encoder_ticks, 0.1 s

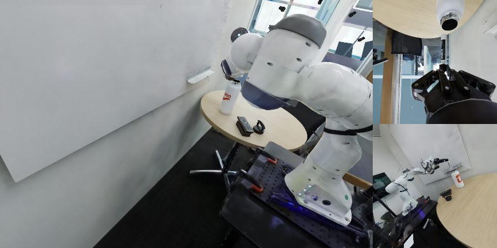R joints 53 76 -86 -129 37 167 45, 410 520 377, 92 10 -39, -11 99 -1, 16. Camera -687 171 581, 72 43 -55, 60 -77 19
2654,2908,1071,576,2473,3950,2560,16

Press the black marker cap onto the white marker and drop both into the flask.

2637,2943,1076,604,2473,3933,2591,0
